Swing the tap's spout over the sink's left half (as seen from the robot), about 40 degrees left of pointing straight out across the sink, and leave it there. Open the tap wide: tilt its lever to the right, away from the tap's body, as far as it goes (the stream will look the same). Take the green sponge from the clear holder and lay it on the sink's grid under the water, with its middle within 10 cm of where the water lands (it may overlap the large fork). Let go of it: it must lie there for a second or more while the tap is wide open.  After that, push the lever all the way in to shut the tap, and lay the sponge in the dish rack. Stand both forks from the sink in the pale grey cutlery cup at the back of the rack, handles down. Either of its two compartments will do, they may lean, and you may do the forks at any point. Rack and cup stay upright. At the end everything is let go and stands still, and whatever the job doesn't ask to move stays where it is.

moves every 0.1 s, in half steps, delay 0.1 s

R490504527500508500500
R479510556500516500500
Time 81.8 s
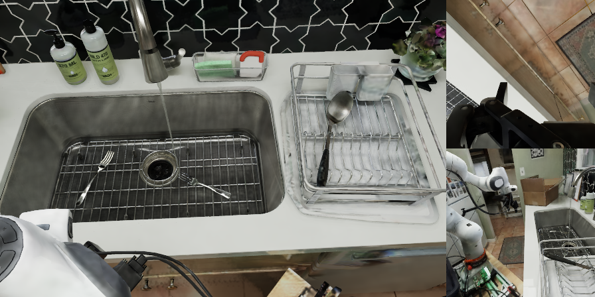C557 R429662277485598508440497420087e536568209

R468512583498524500500
R471510576498520500500
R466510583498520498492
R462512589500522498492
R457510601502526498494
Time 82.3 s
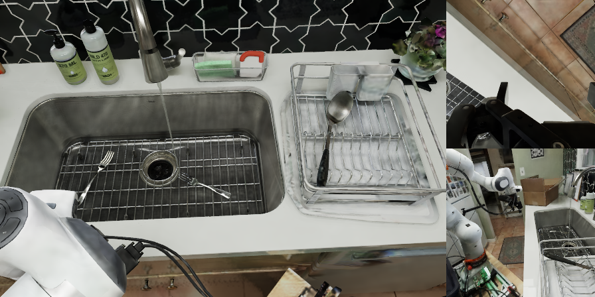C557 R426664287485599508432496427082e528566214

R467508579502520498500
R464510583500522498500
R464510589500524498500
R459510601500528498500
R466506583502520498500
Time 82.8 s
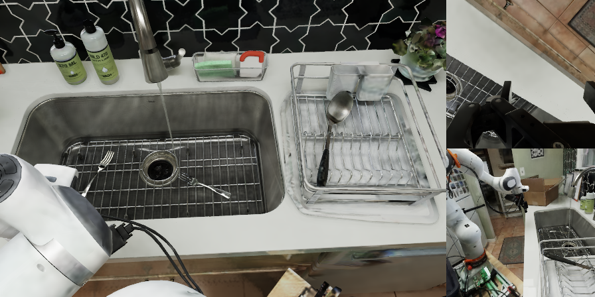C557 R421667300486599509422495437080e518564223

R464510585502522498492
R464510591502524498492
R461510601500526498494
R458512609500528498500
R456516612500530498500
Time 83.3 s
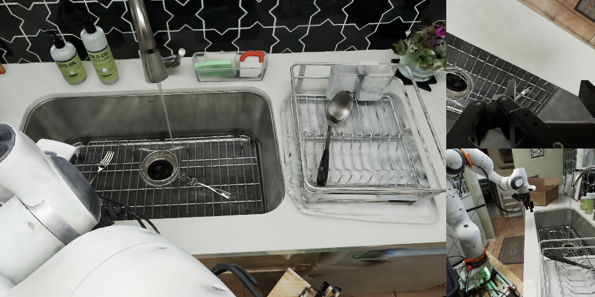C557 R415669315488599511414495450072e507565233

R456518612500530496500
R466514585500522496500
R466516583498522496492
R468518585498524496492
R467518593498528496493
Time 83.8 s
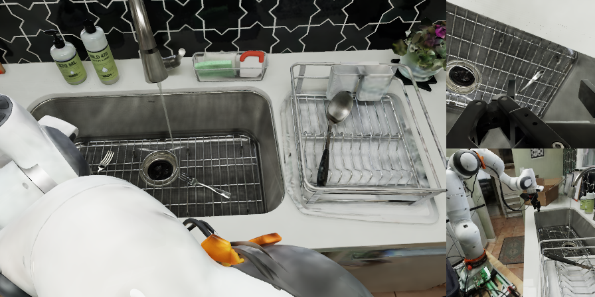C557 R408672330489599512407494463063e498569245

R467528599498530496495
R465538601496532496495
R465544601497532494500
R473534576499524494500
R473540572499524494495
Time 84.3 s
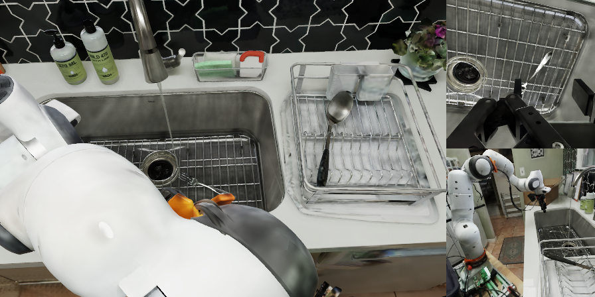C557 R403678344491599512402494479059e490575255

R474544570498526496495
R473552576498528496500
R473564578498530496494
R473572576499532494494
R471578572497532494495
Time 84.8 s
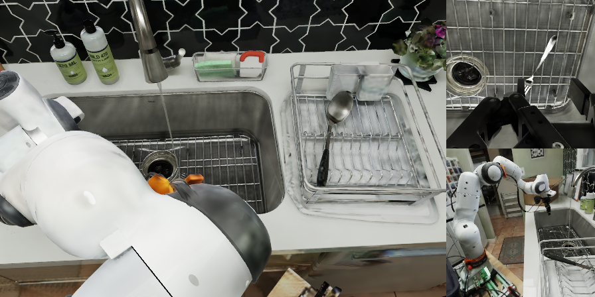C557 R399687355493599512400494494050e482584264

R477556552499522494500
R478558548498522496495
R478562546498524496495
R478570548498528496500
R481554536498522496500
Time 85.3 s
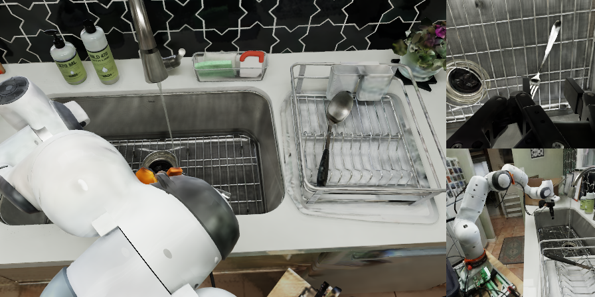C557 R396700364496599512401495509042e475595272

R478562538498522496494
R476566540498524498494
R476574544498526498495
R479558534498520498500
R479564534498520498500
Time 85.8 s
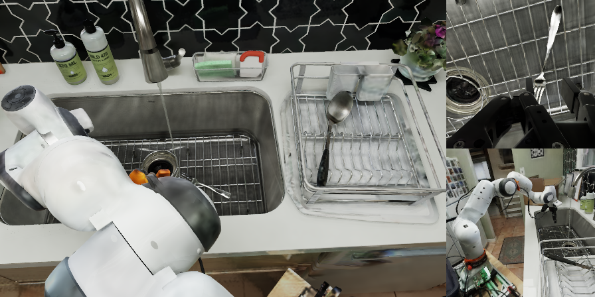C557 R394713370498599512403496522036e469606277

R477570534498522498500
R477572536496524498500
R479560530498518500500
R482556524498514500495
R484550519498508500495
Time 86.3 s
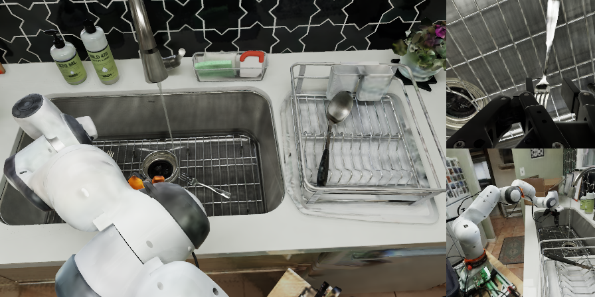C557 R392726375500599512406496533036e465619282

R487542515498506500500
R491536511
R493530509498506500500
R493524507
R493520507
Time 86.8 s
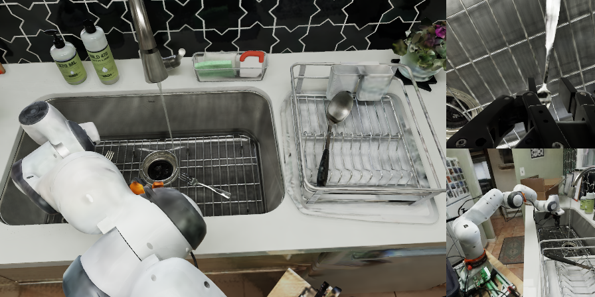C557 R391733377500599512406496534031e464626284

R495520508
R495520506
R497520506
R497514506
R495508506
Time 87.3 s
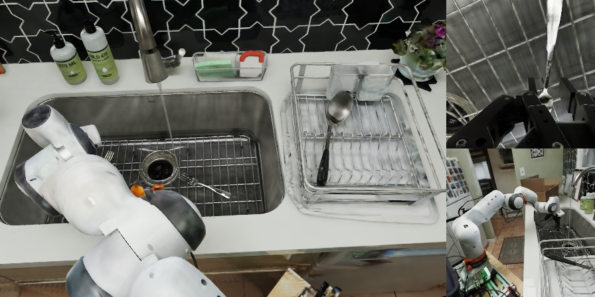C557 R391737377501599512406497535031e464630284

R495502506
R496500504
R498500504
hold
hold
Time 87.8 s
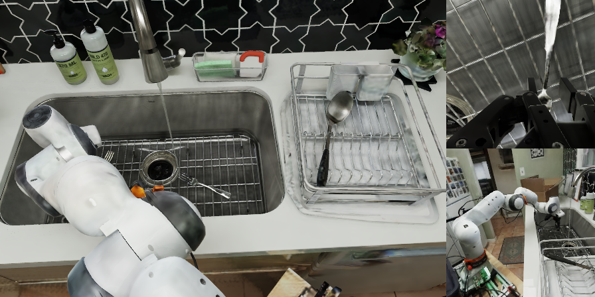C557 R391737378500599511407496536031e463631284

hold
hold
hold
hold
hold
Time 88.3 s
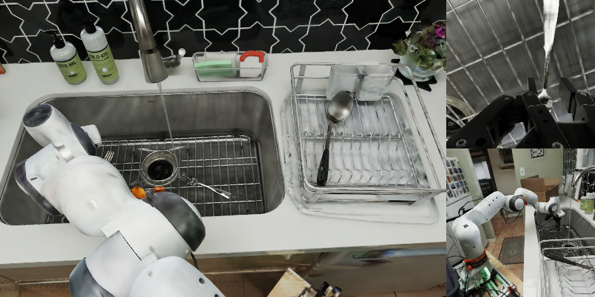C557 R390738378501599511407497537031e463633285

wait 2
R498508500500502500492
R498516502500502500492
R496522504500502500494
R495526506
R495520506
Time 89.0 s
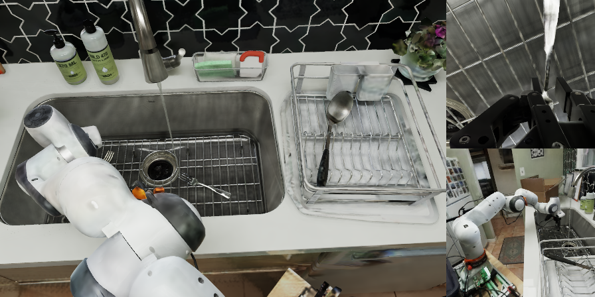C557 R390739378501599510407497537023e463634285

R495518506
R495516506
R497516506
R497514506
R499510506
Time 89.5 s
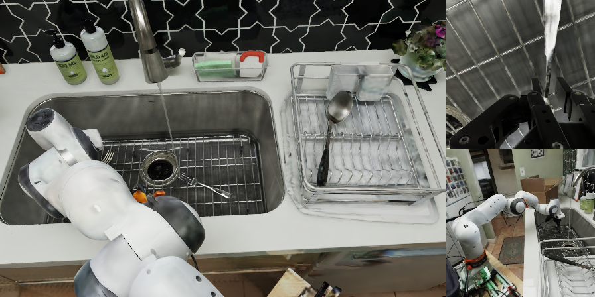C557 R390743378501599511407497537023e463638285

R500506504
R500502504
hold
hold
R500500502500502500476
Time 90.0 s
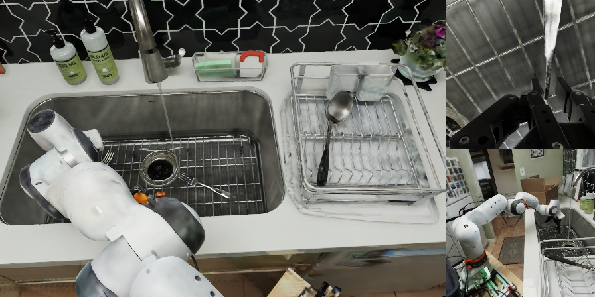C557 R390744379501599511407497537023e463639285

R502502502500502500476
R502502500500502500478
R500502500500500500488
R500500500500500500495
R500500500500500500495
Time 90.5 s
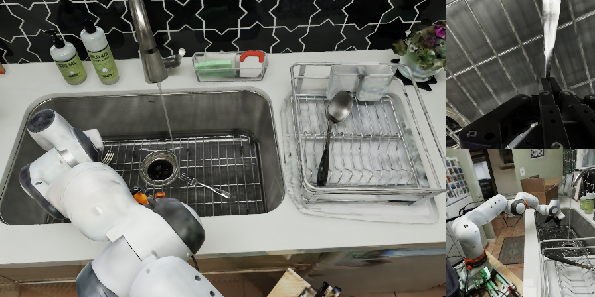C557 R390744379501599511408497538004e463639285

R500500500500500500495
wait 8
R502454498
R502408498
R507364495
R509330487
R527320470
R544328454496500496495
R568346434497500494495
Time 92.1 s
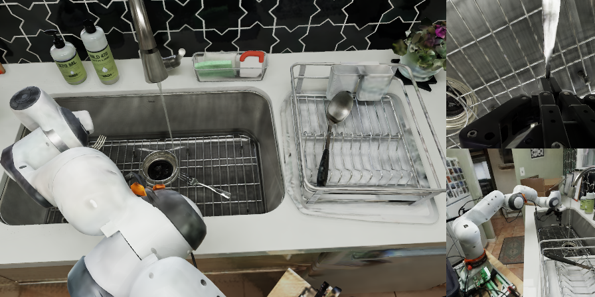C557 R388722382499599513408494539004e464628284

R586360419499500492495
R577406425499500492495
R588414414499500492495
R597414408501500492495
R607404403503502492495
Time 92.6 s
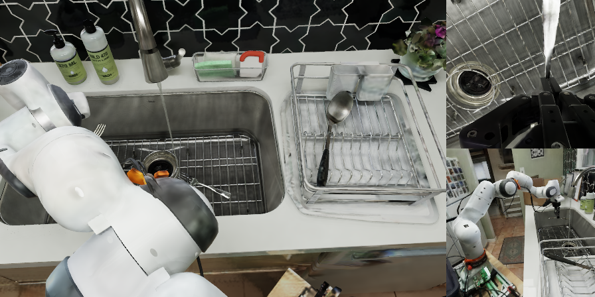C557 R397700375501599512409496541004e470605277

R588422420505500494495
R590416416506502497495
R596414414506502497495
R608406411509502495495
R619396410509502495495
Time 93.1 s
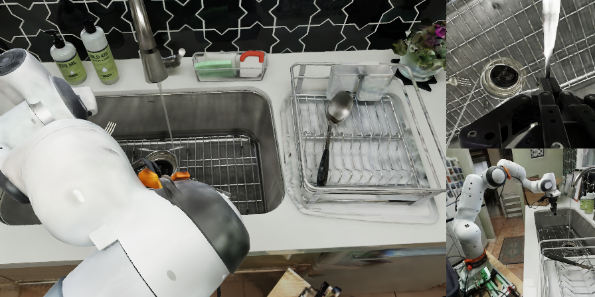C557 R410685366504599512410499544004e479587266

R593422424508500497495
R597424422506500497495
R607424423506502497495
R621418425505502494495
R633408426505502494495
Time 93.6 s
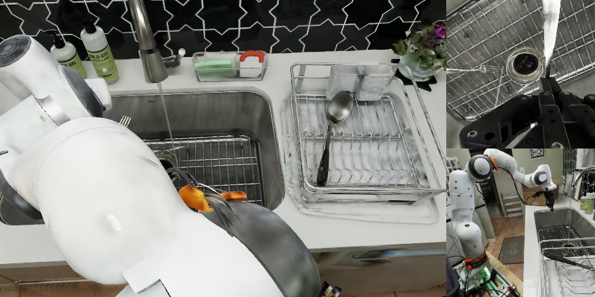C557 R425669358506599515411499546004e491574254

R639404426506502497495
R641406430506502497495
R642412435506502497495
R644418443506502497495
R645422451506500497495
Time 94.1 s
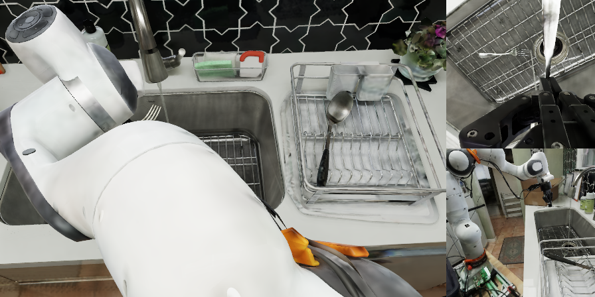C557 R448651351509598517414500550004e507567242

R632434462506498497495
R617446468506496497495
R605456475507496495495
R574476479505494494495
R572478486505494494495
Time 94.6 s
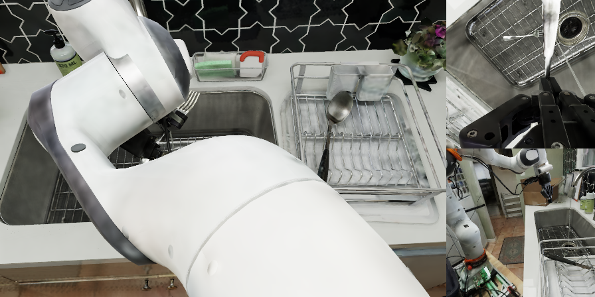C557 R470637349511597519416499555004e520564231

R577476493505494494495
R588472500505496492495
R573478497505494494495
R574474503505494494495
R576472509507494495495
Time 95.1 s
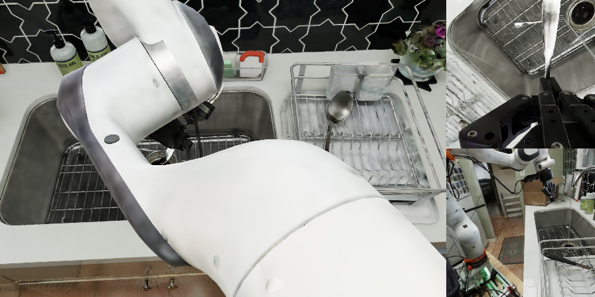C557 R482632351513597521418499557004e524564228

R587468516507496493495
R567474510505496492495
R569474518505496492495
R570476524505496492495
R579474533507496493495
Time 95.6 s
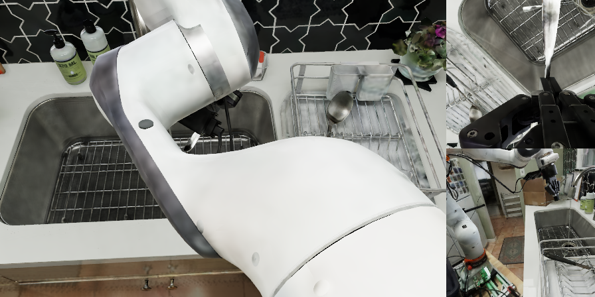C557 R495627356515596523419499559004e526564227

R564480528505494492495
R563482536505496490495
R564484546507496491495
R573484557507496489495
R558488549507496491495
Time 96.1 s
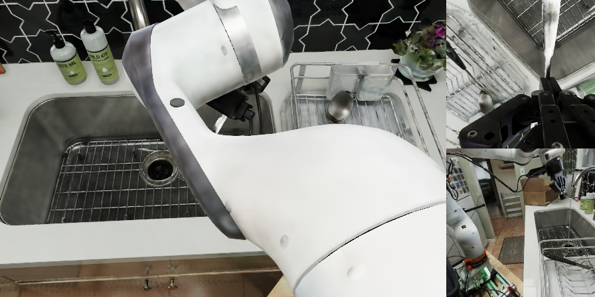C557 R506624360518595524421499561004e526564228

R559488554507496491495
R561486560507496491495
R570482567509496491495
R555486555507494491495
R557488557507496491495
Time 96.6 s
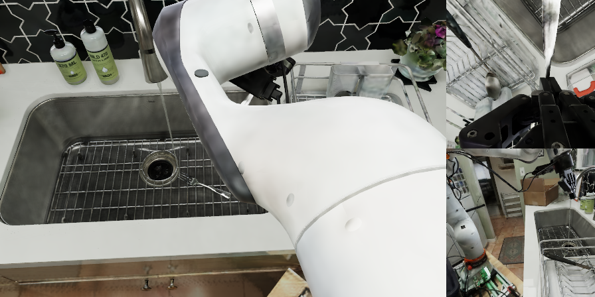C557 R518621369521594526423500563004e524565232

R559486560507496491495
R564484564509496493495
R555488555507496493495
R548490551507494495495
R536492545504494496495
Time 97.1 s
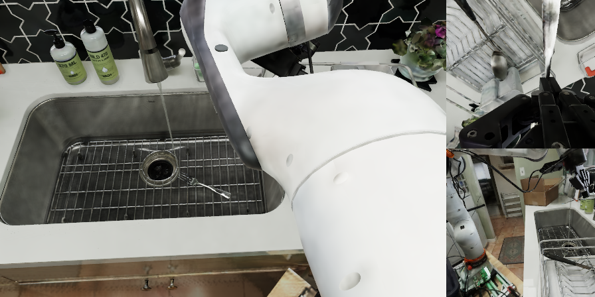C557 R529618377526592529424501565004e522565238

R530492543504494496495
R526494541504494498495
R523496536504494498495
R519496532504492498495
R518496528504492498495
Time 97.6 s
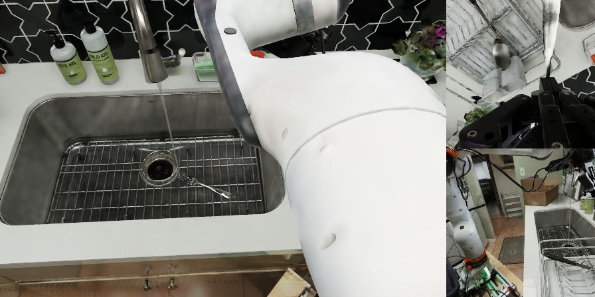C557 R535616382527592529425501567004e520566242

R516498526504492498495
R516498526504494498495
R516498526504494498495
R510500521504492498495
R504500518502492498495
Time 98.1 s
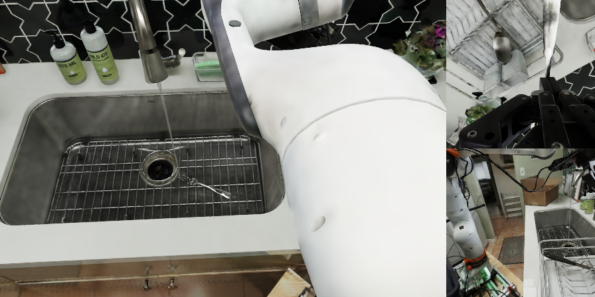C557 R538615384528591530426501567004e519566244

R501502514502492498495
R501502512502492500495
R501502510502492500495
R501502510502492500495
R501502508502492500495
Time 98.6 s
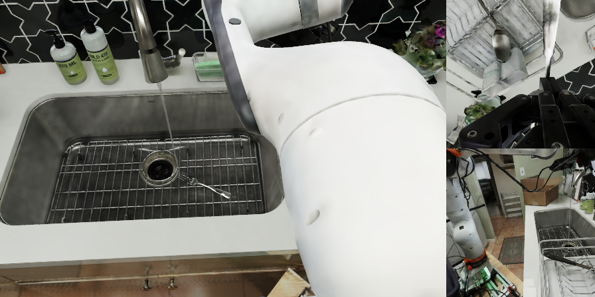C557 R539615385528591531425501567004e519566245

R499502506
hold
hold
hold
hold
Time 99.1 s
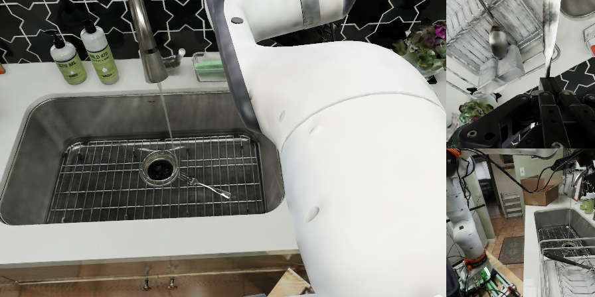C557 R539615387527591532423500564004e519566245

R500502498
R500502498
R500502496
R500502498
R500502498
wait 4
R504500500502502498495e500500498
R520498506503506492495e500500502
R543496514507512485495e497502508
R572492527512518475495e494504518
R597488539517524465495e491508527
R616486549520528458495e488510539
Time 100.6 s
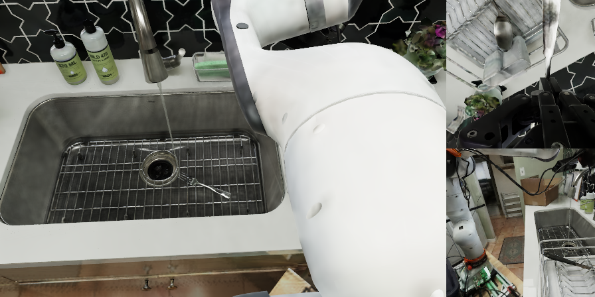C557 R545615388534588534426502567004e519567246

R627482558524530452495e488514547
R633478564529530448495e487518555
R632476570531526445495e490522561
R626476574533520445495e494524566
R617478579533514447495e498528570
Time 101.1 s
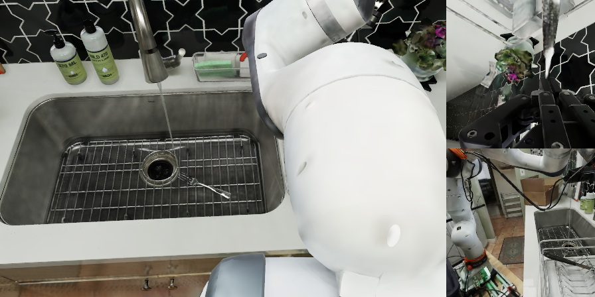C557 R569612397562568539439511578004e518569252

R607484580531508449495e501532572
R597492581528502452495e505534575
R585502582526496456495e511536573
R575514579524492460495e516538572
R566526574519488466495e518538568
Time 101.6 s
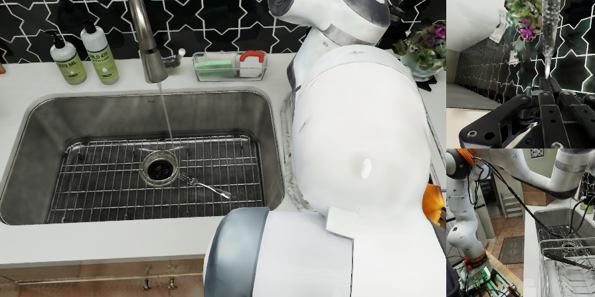C557 R590614409579538547444516581004e519573263

R556536567517484471495e520538562
R547540560512484477495e521536556
R539540554510484481495e522534550
R532534547507486485495e520530542
R522524540507488489495e517526536
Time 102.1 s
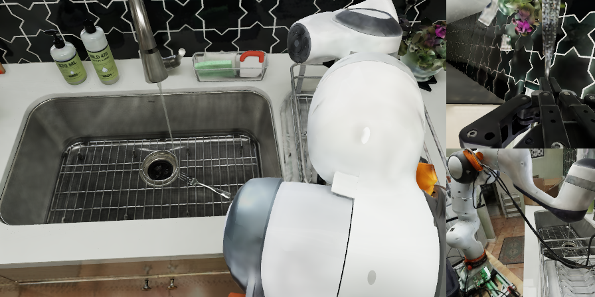C557 R600626415579526556439520577004e523578271

R513510535507490491495e512520527
R505494531509492493495e506514519
R499484528509494495495
R498480524507496495495
R498480524507496495495
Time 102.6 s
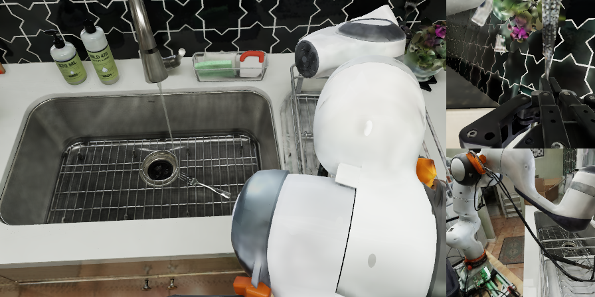C557 R602629417577525558437521575004e524580274

R498482522507496495495
R498482522507496495495
R500486518506498497495
R501492514
R501498508
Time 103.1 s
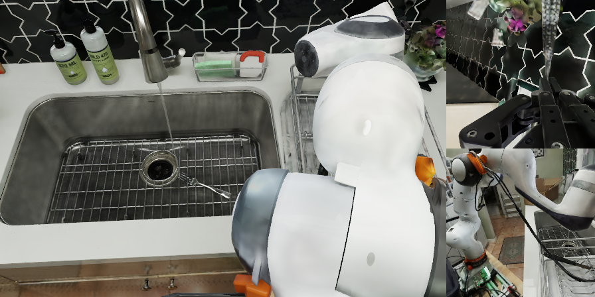C557 R601627419577522560436520574004e524580274

R502500504
hold
hold
hold
hold
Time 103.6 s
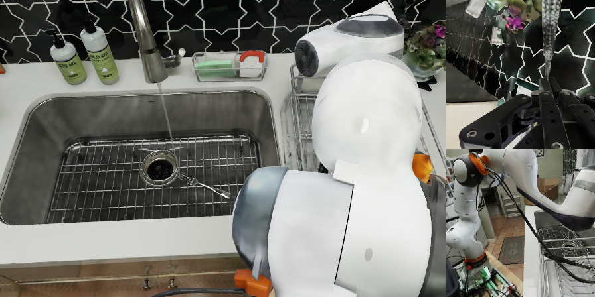C557 R602627420577521560436520574004e525581275

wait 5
R501516494
R501532492
R501552488
R501568484
R502578482
R504576480
R504566480
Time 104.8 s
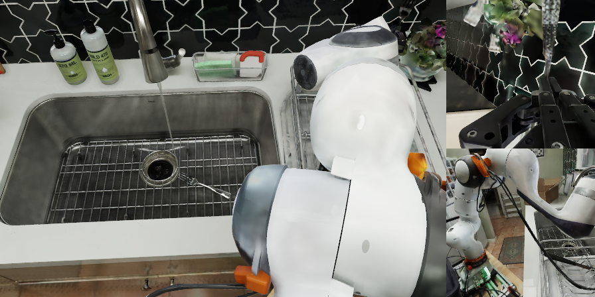C557 R602636419576521561435520574004e525582277

R503544484
R503534484
R503526484
R501526484
R501526484
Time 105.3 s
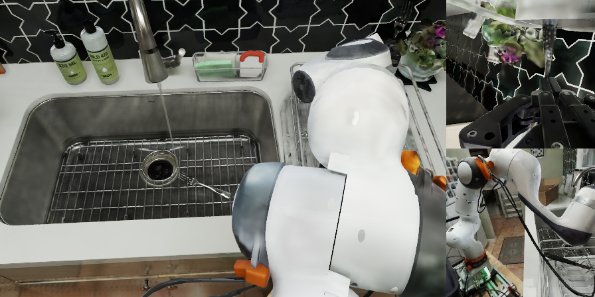C557 R602644418576522561435519573004e525584278

R501524486
R501522486
R501522488
R499520488
R499514488
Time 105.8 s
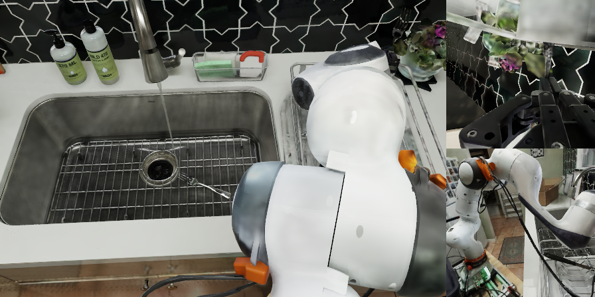C557 R603648417576522561435519573004e525584279

R499508490
R499504490
R499502490
R499502490
R499502490
R497502492
